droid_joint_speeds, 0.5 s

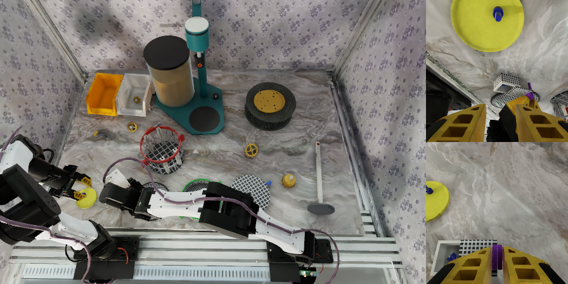R joints 78 138 104 -10 22 20, 190 282 44, 51 56 -65, 74 -67 0, 8. L joints 39 91 59 -80 17 -30, 164 383 89, -10 -45 -89, 96 -27 3, 25. Camera -84 -49 877, 48 2 -88, 1 -100 -2

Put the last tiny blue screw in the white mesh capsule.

[0.00, 0.00, 0.00, 0.00, 0.00, 0.00, 1.00, -0.05, 0.19, 0.15, 0.22, -0.22, 0.47, 0.72]
